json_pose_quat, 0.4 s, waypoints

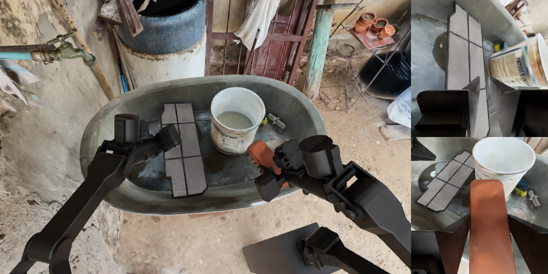R 241 -233 215, 67 20 -71, 29 -96 0, 50. L 423 17 150, 43 -62 -66, -14 -77 63, 13. Camera 74 3 767, 47 -15 -87, -30 -95 0
{"right": {"position": [0.241, -0.233, 0.215], "rotation": [0.056, -0.914, -0.137, -0.377], "gripper": 0.050}, "left": {"position": [0.423, 0.017, 0.150], "rotation": [0.340, 0.911, 0.011, 0.231], "gripper": 0.013}}

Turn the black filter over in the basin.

{"right": {"gripper": 0.016}, "left": {"position": [0.424, 0.033, 0.126], "rotation": [0.337, 0.913, 0.021, 0.230], "gripper": 0.046}}
